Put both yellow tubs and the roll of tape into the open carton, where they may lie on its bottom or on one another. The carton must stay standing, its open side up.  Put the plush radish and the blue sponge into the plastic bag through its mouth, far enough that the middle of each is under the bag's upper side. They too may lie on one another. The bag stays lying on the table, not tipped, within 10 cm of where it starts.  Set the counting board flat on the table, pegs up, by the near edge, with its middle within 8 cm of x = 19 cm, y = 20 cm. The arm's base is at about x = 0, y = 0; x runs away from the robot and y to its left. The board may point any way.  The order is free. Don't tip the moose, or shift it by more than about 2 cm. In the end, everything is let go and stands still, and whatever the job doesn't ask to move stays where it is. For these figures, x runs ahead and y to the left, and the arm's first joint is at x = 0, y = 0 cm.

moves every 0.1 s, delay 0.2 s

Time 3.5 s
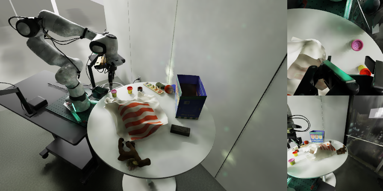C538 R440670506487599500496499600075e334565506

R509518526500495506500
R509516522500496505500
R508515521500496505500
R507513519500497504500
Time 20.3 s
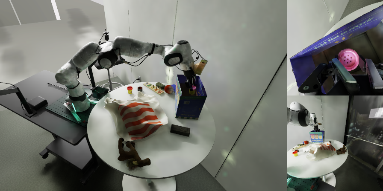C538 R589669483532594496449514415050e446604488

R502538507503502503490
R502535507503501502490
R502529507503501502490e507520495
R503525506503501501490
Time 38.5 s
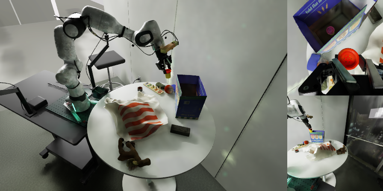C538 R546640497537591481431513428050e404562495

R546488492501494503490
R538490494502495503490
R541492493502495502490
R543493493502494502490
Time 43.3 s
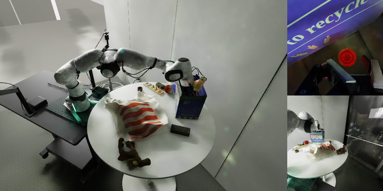C538 R588692471528596491445509417067e449615482

R497501501
R498500501
hold
hold
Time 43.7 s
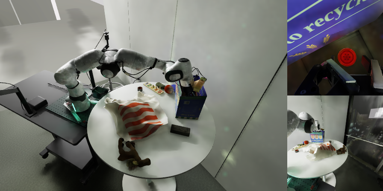C538 R587692471527596491445508417067e449615483

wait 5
R501486504
R503473507499499499500
R505451511498498497500
R506435515497497495500
R504425516496497495500
R502422516495497495500
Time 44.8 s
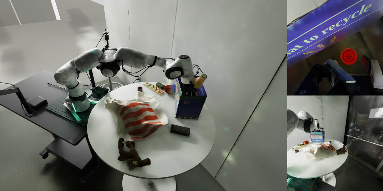C538 R590680475531595491447509416067e448611484

R494425517495499496500
R487430519495501497500
R476448522496504499500
R466465524497506501500
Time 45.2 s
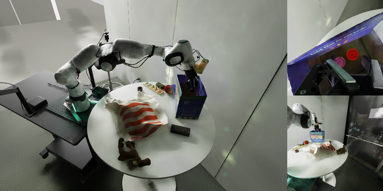C538 R591658480536593489450510414067e445602487

R458478524498507502500
R464489515498506502500
R461495514498506501500
R458498516498506500500
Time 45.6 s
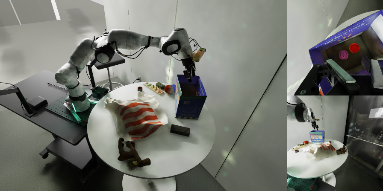C538 R584648489535593488447509416067e439591490

R455499520498507499500
R463499516498506498500
R461501517498506498500
R459503517499506498500
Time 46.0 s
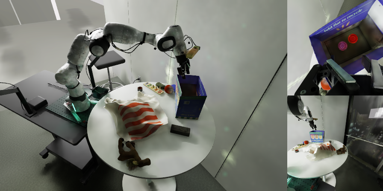C538 R574647495532593486444507418067e432582491

R455506520499506498500
R463504514499505498500
R462505515499506498500
R461507515499506497500
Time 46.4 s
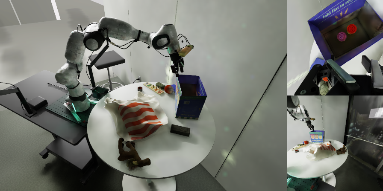C538 R563648502530594484440506420067e424574494

R458510518499506497500
R466508514499505497500
R464509514500506497500
R463510515500506497500
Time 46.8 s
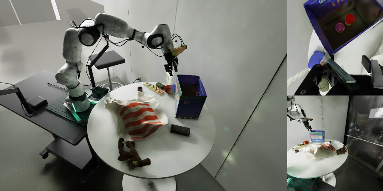C538 R554651508529594483438505422067e418569495

R459513517500507497500
R467510513500505497500
R466512514500505497500
R465513514500506497500
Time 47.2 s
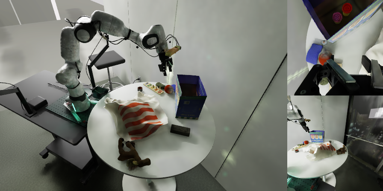C538 R543655514527595482434504425068e411565497

R462517516500507497500
R469513512500506497500
R469514513500506497500
R467515514500506497500
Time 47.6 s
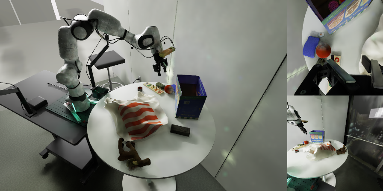C538 R534659520524595481431503428068e407563499

R464519516500506497500
R471515512500505496500
R470516512501506496500
R469517512501506497500
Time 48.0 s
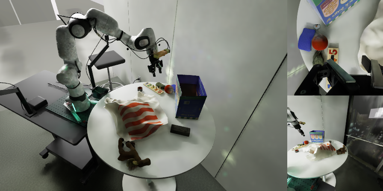C538 R526664525522595479429502430068e403562500

R465521515501507497500
R473516511501506497500
R472517512501506497500
R471519513501506497500
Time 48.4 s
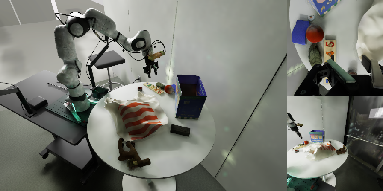C538 R517670530520596479425501434068e401561502

R467523515501507497500
R474518511501506497500
R473519512501506497500
R472520512501507497500
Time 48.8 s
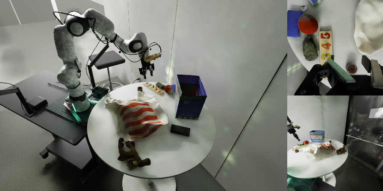C538 R508677535517596478422500437068e399560503

R470522514501507497500
R476518511501506497500
R478516510501506497500
R482515508502505497500
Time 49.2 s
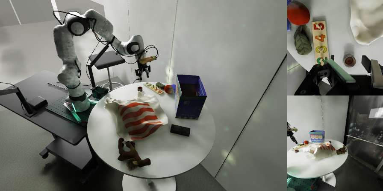C538 R500683539515596477419498441068e399560504

R484514507502505497500
R486513507502505497500
R488512506502504497500
R492509504501503497500
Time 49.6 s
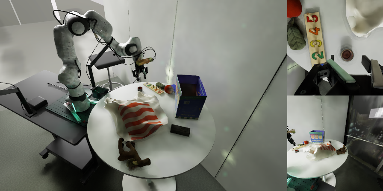C538 R494687542513596476417497445068e398560505

R494508504501503497500
R495508504502503497500
R495508504502503497500
R494509504502503497500
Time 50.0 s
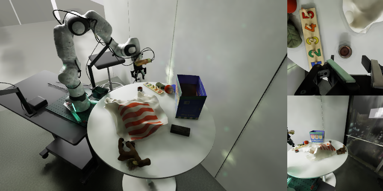C538 R492689543512596476416497446068e398560505

R494510505502503497500
R496509505502502497500
R498507503502502497500
R500505502502502497500
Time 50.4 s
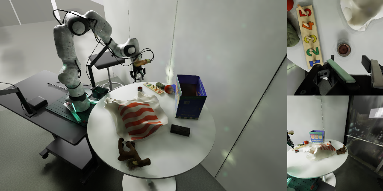C538 R490690544511596476415497447068e398560505

R501504501502502497500
R501504501502502497500
R501504501502502497500
R501504500501501497500
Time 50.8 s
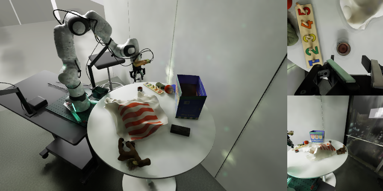C538 R490690544511596476415497448068e398560505

R501503499
R501501499
hold
hold
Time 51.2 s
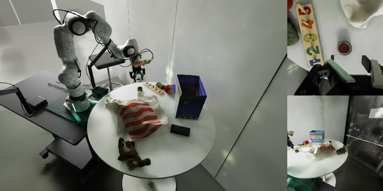C538 R490691545513596477414500449068e398560505

hold
hold
hold
hold
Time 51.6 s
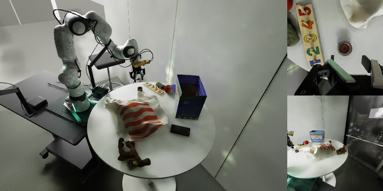C538 R490691544514596477414500449068e399560505

R501508497
R503517495
R504527493
R504532493
R503528495
R503525497
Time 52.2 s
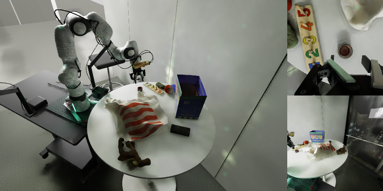C538 R491696542515596476414500448068e401561505

R503521498
R504518498
R503513499
R503511500
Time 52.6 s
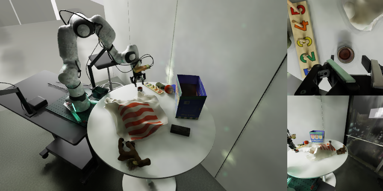C538 R491703541514596477414500448068e406563505

R504510500
R504510500
R504510500
R504510500
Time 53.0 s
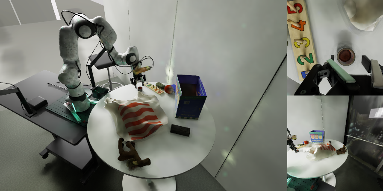C538 R491705540514596477414500448068e408564505

R505511500
R505508501
R504506501
R504504502
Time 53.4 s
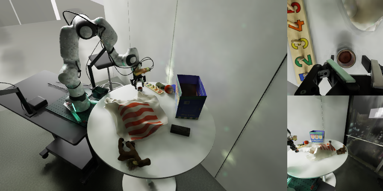C538 R491707539514596477414500448068e409565505

R505503503
R505502503
R505502503
R504502502500500500460
R503502501500500501460
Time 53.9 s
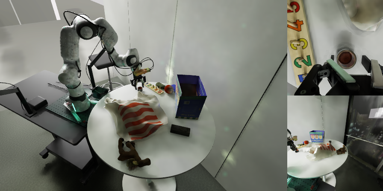C538 R492708540514596477414500449068e410565505

R501502501500500501460
R500501500500500500460
R499500499500500500460
R499500499500500500460
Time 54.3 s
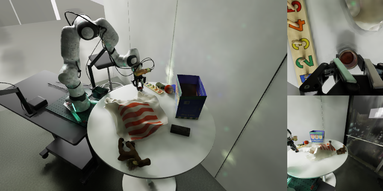C538 R493708540514596477414500449045e411566505

R499500499500500500460
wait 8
R499486499
R499472499
R507451494500496498490
R513433489500492496490
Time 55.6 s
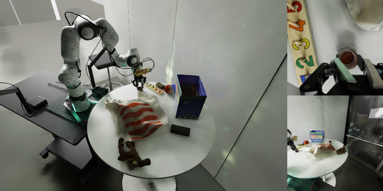C538 R493707540514596478414501449045e409565505

R522424480499490496490
R526423474498490496490
R531429470498491497490
R536435469498492498490
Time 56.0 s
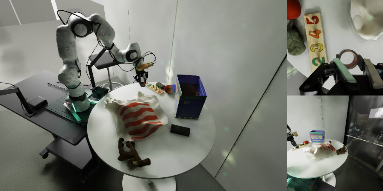C538 R501689537521596480418507443045e401561503

R542442469498492499490
R546446468499492500490
R549451468499492501490
R551454468499493501490
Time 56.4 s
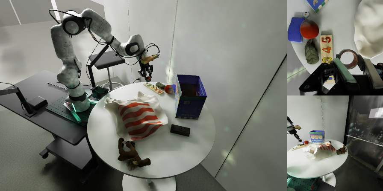C538 R516669526529594481424510436045e395559501

R548462473500494501490
R544470479500494502490
R541477483500494503490
R530485490501495503490
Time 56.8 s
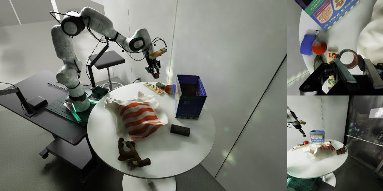C538 R528658516532593481427511432045e398559499

R531486490501496503490
R532485488501496503490
R537482484501495503490
R530485488501496503490
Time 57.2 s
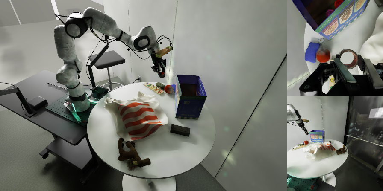C538 R539653510534592481430511429045e404562497

R532486487501496503490
R534487487502495503490
R539485485502495503490
R532488488502496503490
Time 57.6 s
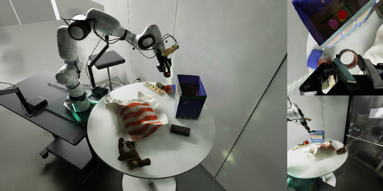C538 R548649504535592482433511427045e409564496

R534489487502496502490
R536491487502495502490
R540490484502494502490
R533492488502495503490
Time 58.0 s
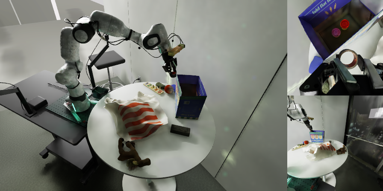C538 R558646498536592482435511425045e416568494

R535494487502495503490
R538495487502494503490
R542495484502494502490
R535496488503495502490
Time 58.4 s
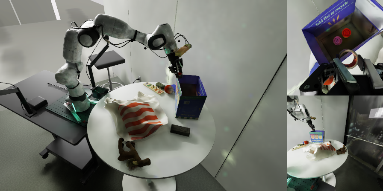C538 R567644492537591482438510422045e423574491

R537500487503494502490
R538503486503493502490
R542504483503493502490
R535504488503494502490
